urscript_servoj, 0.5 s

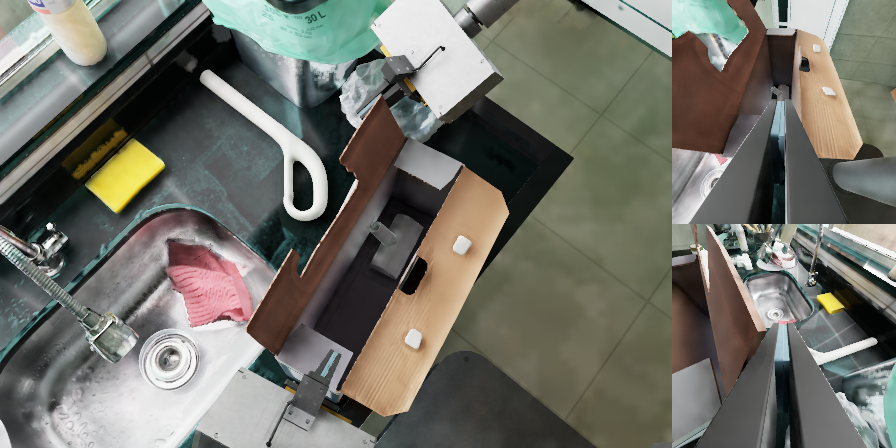R joints -2 57 141 51 6 50 -105, 582 -244 241, 26 78 -57, 95 -31 1, 0. L joints -129 -93 136 -118 -43 85 2, 410 37 255, 20 -80 -57, -97 -24 0, 0. Camera 357 86 940, 21 -25 -94, -76 -65 0
servoj([-0.0392, 0.9881, 2.4606, 0.8976, 0.0979, 0.8703, -1.8318]) # right
rq_move(255) # right
servoj([-2.2518, -1.6241, 2.3661, -2.0522, -0.7584, 1.4905, 0.0296]) # left
rq_move(255) # left

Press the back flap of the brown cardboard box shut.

servoj([0.0091, 0.9371, 2.4432, 1.0431, 0.0834, 0.7823, -1.8284]) # right
servoj([-2.2346, -1.6141, 2.3784, -2.0884, -0.7911, 1.4979, 0.0432]) # left
